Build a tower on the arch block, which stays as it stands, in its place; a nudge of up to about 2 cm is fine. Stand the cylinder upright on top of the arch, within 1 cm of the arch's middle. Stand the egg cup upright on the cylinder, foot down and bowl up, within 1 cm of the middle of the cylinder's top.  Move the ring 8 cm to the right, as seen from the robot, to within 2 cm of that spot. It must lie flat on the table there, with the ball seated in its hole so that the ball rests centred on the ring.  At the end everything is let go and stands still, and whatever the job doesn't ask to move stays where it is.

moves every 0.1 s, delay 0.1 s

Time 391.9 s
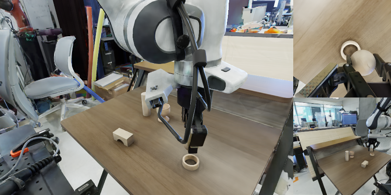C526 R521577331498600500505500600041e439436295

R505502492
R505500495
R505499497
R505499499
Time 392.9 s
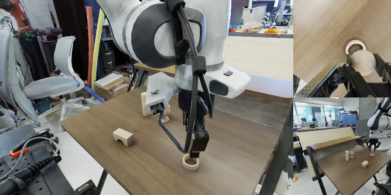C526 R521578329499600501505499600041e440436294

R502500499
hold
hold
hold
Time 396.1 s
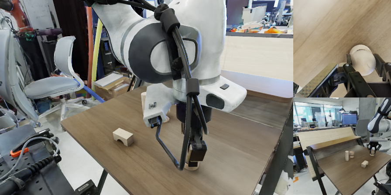C526 R520583327500600500505500600041e441438295

R500500501500500500535
R500499501500500500535
R500499501500500500527
R500489501500500500518
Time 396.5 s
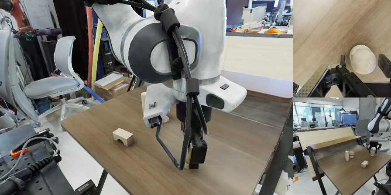C526 R520583327500600500505500600064e441438295

R500478501500500500508
R494464513
R487453525
R478457535
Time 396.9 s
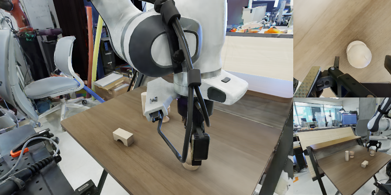C526 R521581328501600501505499600077e440437295

R471466539
R469476539498502502500
R475486525498502502500
R477489523497503502494
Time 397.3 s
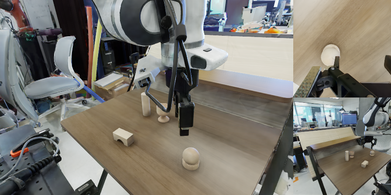C526 R516570344501600502503498600076e434431299

R479489523497503502494
R478487529497503501500
R482487523497502501500
R483485526497502501500
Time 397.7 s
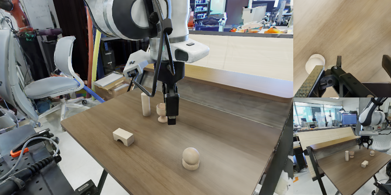C526 R510568353501600502503498600070e431431302

R484485528497502501500
R484484533497502501500
R487486526497502501500
R486487528497502501495
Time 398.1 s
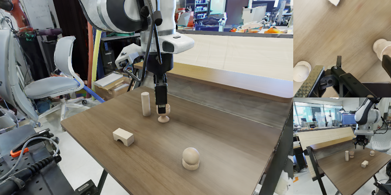C526 R504565364500600503503497600070e428430305

R486487529496502500495
R485487533496502500500
R488489526496502500500
R489491526496502500500
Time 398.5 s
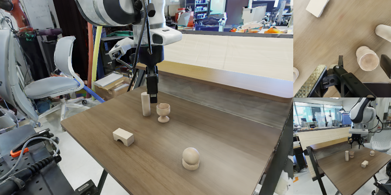C526 R500563373500600503503497600065e425430308

R491493523496502500500
R493494522496502500500
R495496521496502500500
R497498518496502500500
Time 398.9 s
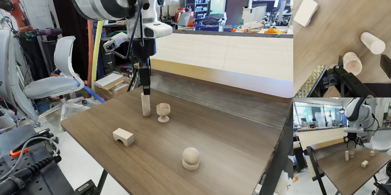C526 R495559382500600503503497600065e423430311

R500500512496502500500
R501504508496502500500
R502506506496502499500
R502507505496502499500
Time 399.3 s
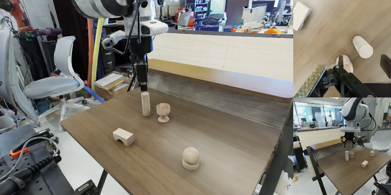C526 R493558387499600503503497600065e422431313

R502508506497502499500
R502507507497502499500
R502507507497502499500
R503506506497502499500
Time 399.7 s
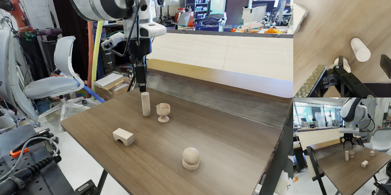C526 R491560389499600503503497600065e422432314

R504504503497502499500
R505503501497502499500
R506502500497502499500
R506502500497502499500
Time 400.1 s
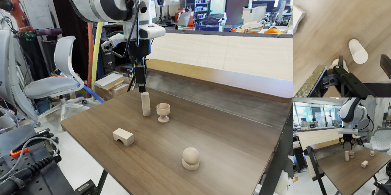C526 R491561390499600503503497600065e422433315

R505502499497502499500
R504502499497502500500
R503502499
hold
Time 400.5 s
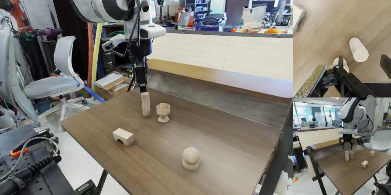C526 R492561390500600501505499600065e423434315

hold
hold
hold
hold
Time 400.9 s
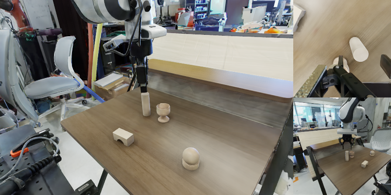C526 R493562390500600500505500600065e423435316

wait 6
R498507500
R499514500
R499518501
R499516502
R501515503
R503513505
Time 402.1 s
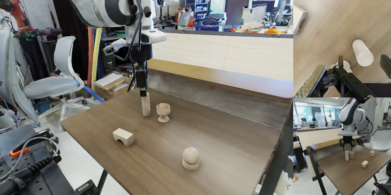C526 R492565389498600498505502600065e424437316

R503513506
R504513507
R504513507
R504513507
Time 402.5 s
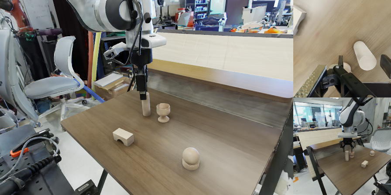C526 R491568389498600498505502600065e424438317

R504511507
R503508507
R503505507
R503503507
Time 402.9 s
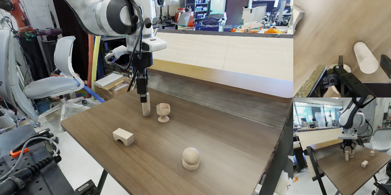C526 R492571389498600498505502600065e425439318

R503503507
R503503506
R502503505
R502502503
